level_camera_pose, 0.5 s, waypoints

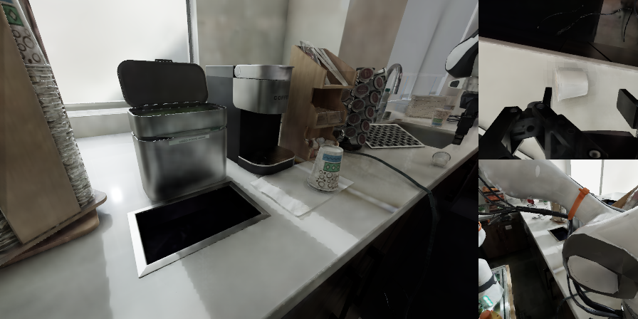R 789 203 657, 10 99 5, -75 11 -65, 70. Camera 313, 1 42 91, 100 -3 0
R697551414510599505425511435070

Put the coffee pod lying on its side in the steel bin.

R698549421509599508427512433070
